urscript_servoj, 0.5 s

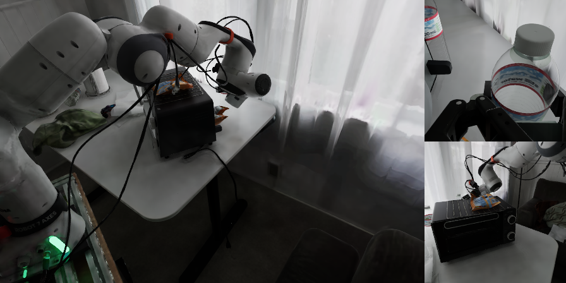R joints 1 61 7 -70 76 124 58, 782 270 120, 21 88 -42, 97 -24 -1, 62. Camera 149 -568 646, 42 66 -62, 81 -58 -7
servoj([0.0239, 1.0564, 0.1269, -1.2154, 1.3203, 2.1608, 1.0074])
rq_move(73)

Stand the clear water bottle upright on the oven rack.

servoj([0.0290, 0.8210, 0.1201, -1.3702, 1.3034, 2.1463, 1.0987])
rq_move(188)
